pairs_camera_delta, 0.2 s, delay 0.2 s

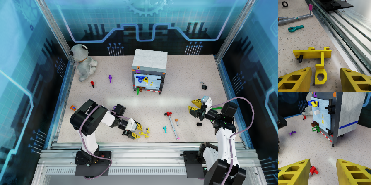R 285 68 885, -75 -43 51, 64 -66 39, 33. L 2 245 975, 87 47 12, -36 80 -48, 38. Camera 984, -1 -51 -86

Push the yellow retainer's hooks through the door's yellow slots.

R: position x=+0 y=-1 z=-2 rotation rx=+0.5 ry=+0.4 rz=+0.0 grip=+1 | L: position x=+5 y=+0 z=+10 rotation rx=+0.9 ry=-1.8 rz=-1.2 grip=-1
